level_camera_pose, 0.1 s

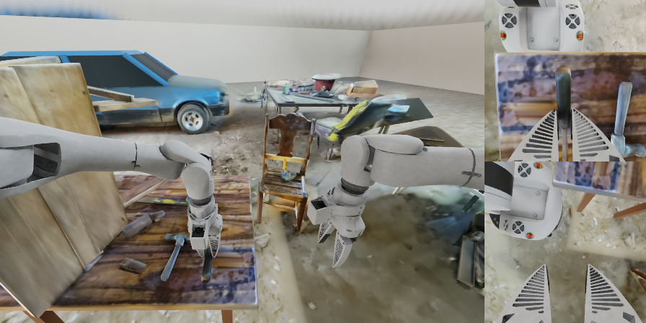R 261 521 371, 0 100 1, -18 -1 98, 71. L -112 602 415, 0 100 -1, -100 0 -1, 23. Base. Camera 667, 0 50 87, 100 0 0
R565630343500600501482499598071 L472650354500600499400500499023 B500500500

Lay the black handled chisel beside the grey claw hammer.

L472651355499600501400499500017
